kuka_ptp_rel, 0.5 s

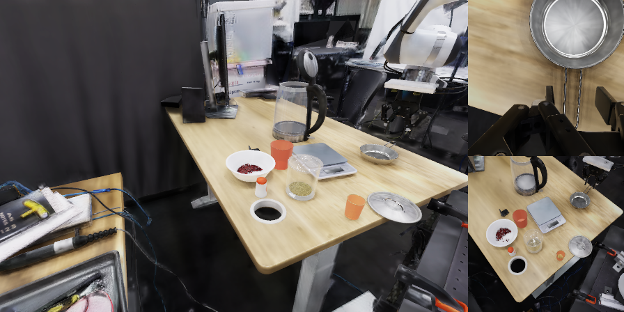R joints -31 38 -20 -107 29 128 22, 393 -423 74, -1 25 -97, 100 -2 -2, 48. Camera 204 528 418, 66 -58 -49, -67 -75 -2

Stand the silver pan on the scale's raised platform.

PTP_REL {A1 -0.28, A2 0.47, A3 0.10, A4 0.04, A5 0.73, A6 0.07, A7 -0.15}
GRIP(47.9)
